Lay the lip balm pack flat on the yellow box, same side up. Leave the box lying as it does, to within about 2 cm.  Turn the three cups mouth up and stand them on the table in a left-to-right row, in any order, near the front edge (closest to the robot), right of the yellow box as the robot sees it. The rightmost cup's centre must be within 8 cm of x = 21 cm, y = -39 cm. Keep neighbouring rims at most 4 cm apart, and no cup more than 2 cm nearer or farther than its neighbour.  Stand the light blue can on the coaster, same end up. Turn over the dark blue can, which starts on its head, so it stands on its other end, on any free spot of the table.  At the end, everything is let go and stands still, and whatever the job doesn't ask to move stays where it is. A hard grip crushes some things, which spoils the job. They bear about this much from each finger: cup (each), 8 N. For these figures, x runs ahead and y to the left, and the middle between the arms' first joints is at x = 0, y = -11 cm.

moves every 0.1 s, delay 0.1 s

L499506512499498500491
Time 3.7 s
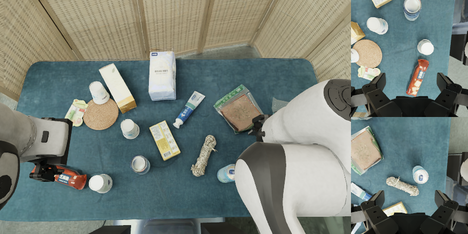C570 R556640278501600500501500400085e557558159 L428641275499600502502502400085e433556158

L498512524499496500491
L497517534498495500494
L497516533498495500500
L497513530498496500500
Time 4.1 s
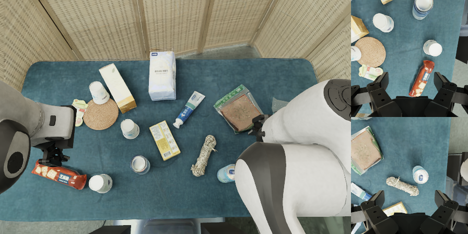C570 R556640278501600500501500400085e557558159 L427647286499600499508499400076e433552171

L498513529498496500500
L498515530498495500500
L498515531498495500500
L497514531498495500500
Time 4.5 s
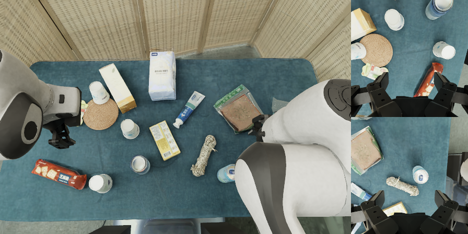C570 R556640278501600500501500400085e557558159 L426653298499600497515497401076e432549187

L497514531498495500500
L497514531499496501500
L497514530499496501500
L497514530498495500500
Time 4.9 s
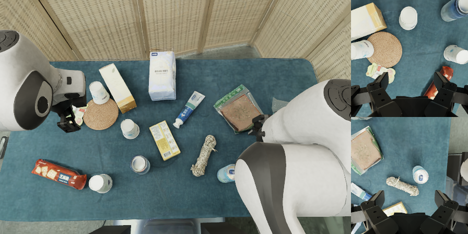C570 R556640278501600500501500400085e557558159 L424659310498600495522495402076e431550204

L497514530498495500500
L497515531498495500500
L498514530498495500500
L497514530498496500500
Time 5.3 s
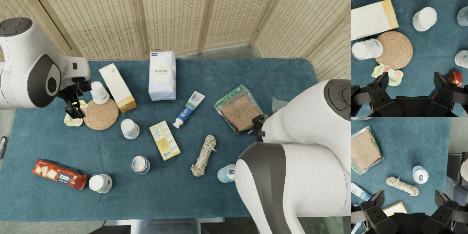C570 R556640278501600500501500400085e557558159 L423665323499600492529493405076e430554218

L497515530498496500500
L497515530498495500500
L497515530497495501500
L497515529497496501500
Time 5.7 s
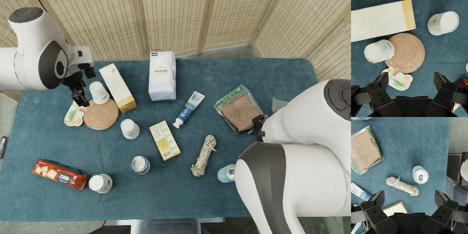C570 R556640278501600500501500400085e557558159 L422672335500599489535490407076e428560232

L497516529498496500500
L497517528498495500500
L497518528498495500500
L499511517498497500500
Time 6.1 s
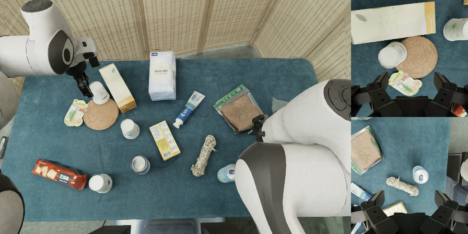C570 R556640278501600500501500400085e557558159 L420679346500599487541488410076e427567243

L500510514499498500500
L499509512499497500500
L498513516499497500500
L499511510
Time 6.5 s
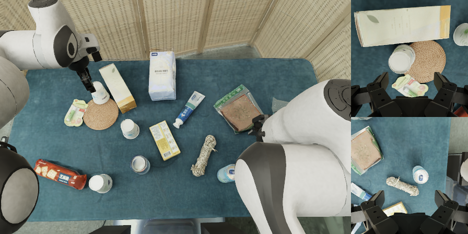C570 R556640278501600500501500400085e557558159 L420684352500599485544487411076e427573250

L500507506499499500500
L500506503499498500500
L500509504
L500510504
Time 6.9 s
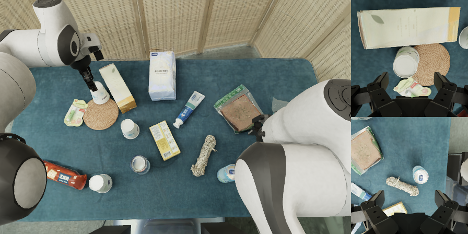C570 R556640278501600500501500400085e557558159 L420687353501599484546486412076e427576253

L500507504500499500500
L500506504
L499508504499498500500
L500507503
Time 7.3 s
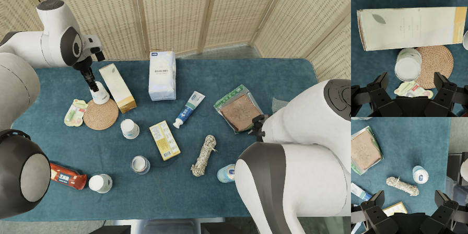C570 R556640278501600500501500400085e557558159 L419690355501599484547485413076e427579255

L500503502
hold
hold
hold
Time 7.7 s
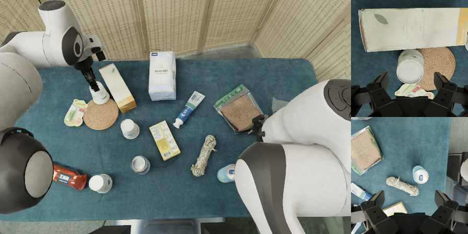C570 R556640278501600500501500400085e557558159 L419690355501599484548485413076e427580256

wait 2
L500504500
L500507500
L500506501
L500505501499500500500
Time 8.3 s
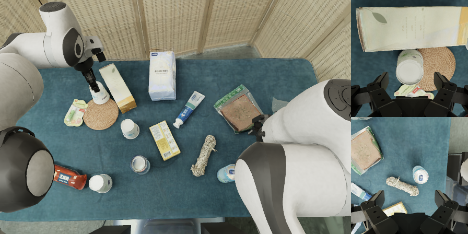C570 R556640278501600500501500400085e557558159 L419693355501599483548485414076e427581257

L500504501
L500504501
L500505501499500500500
L500506501
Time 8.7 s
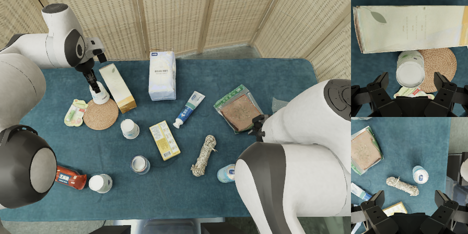C570 R556640278501600500501500400085e557558159 L420694355501598482548483414076e427582258

L500505501
L500505500499500500481
L500505500500500500481
L500505500500500500485
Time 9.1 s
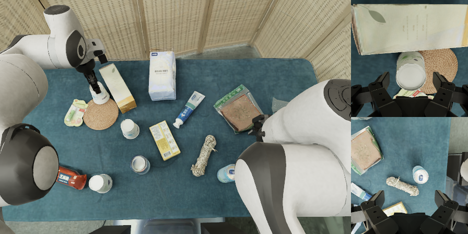C570 R556640278501600500501500400085e557558159 L420696355501598480548482414064e427583259

L500507500500500500494
L500506499
L500506499
L500506499
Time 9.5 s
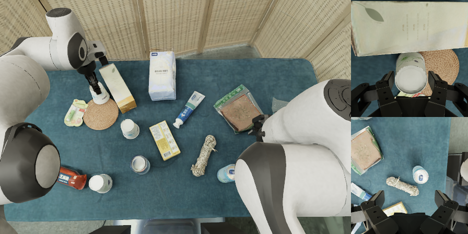C570 R556640278501600500501500400085e557558159 L420699354501598480548482414058e427584259

L500506499
L500506500
L500506500
L500506499
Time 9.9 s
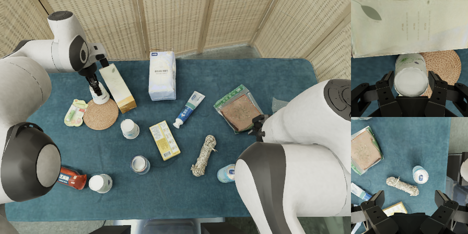C570 R556640278501600500501500400085e557558159 L420701354501598480548482414058e427585260

L500507499
L500506499
L500506500
L500507499
